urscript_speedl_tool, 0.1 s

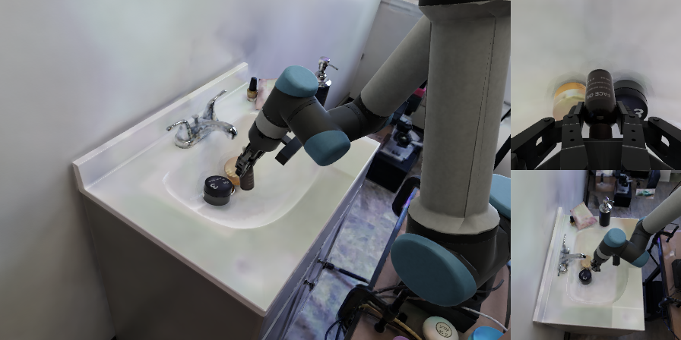R 57 626 694, -25 95 16, -55 0 -84, 36. Camera 603, 9 67 73, 99 -13 0

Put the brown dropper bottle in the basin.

speedl(in_tool([0.024, 0.002, 0.078, 0.00, 0.00, 0.00]), a=5)
rq_move(255)
